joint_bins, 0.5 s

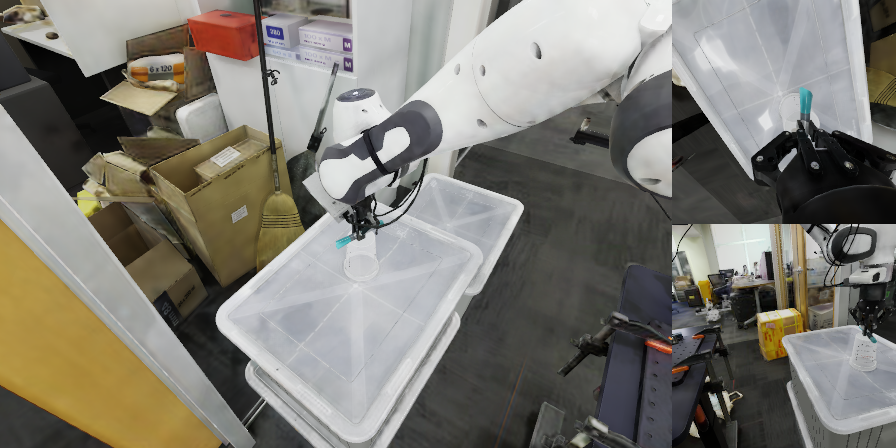R joints 9 60 -20 -80 24 135 93, 712 -85 129, 0 0 -100, 92 -40 0, 15. Camera 389 405 729, 45 -56 -70, -81 -58 -5

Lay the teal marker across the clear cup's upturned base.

128 128 128 128 128 128 128 0
